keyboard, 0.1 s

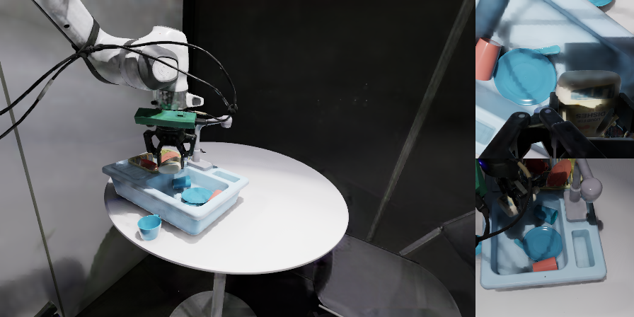R -160 298 618, 1 100 3, -100 1 -4, 61. Camera 450, 4 38 92, 99 -12 0

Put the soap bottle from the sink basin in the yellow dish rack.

> a2 w2 x40
